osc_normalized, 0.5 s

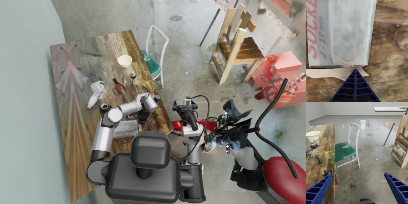R 534 -221 191, 96 14 -25, 15 -99 0, 103. L 420 89 19, -9 33 -94, 97 26 0, 0. Camera -119 -34 1185, 53 2 -85, 6 -100 2

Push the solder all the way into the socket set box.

[0.000, 0.000, 0.000, 0.000, 0.000, 0.000, -1.00, 0.001, 0.002, -0.005, -0.001, 0.000, 0.001, 1.00]
